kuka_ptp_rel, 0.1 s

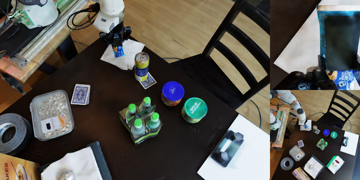R joints 21 21 -6 -155 31 175 30, 370 53 53, -1 1 -100, 71 71 0, 36. Camera 743 -429 774, -23 40 -89, 87 50 0

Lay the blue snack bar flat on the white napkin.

PTP_REL {A1 -0.61, A2 0.87, A3 0.64, A4 0.22, A5 -0.10, A6 0.70, A7 0.11}
GRIP(35.5)
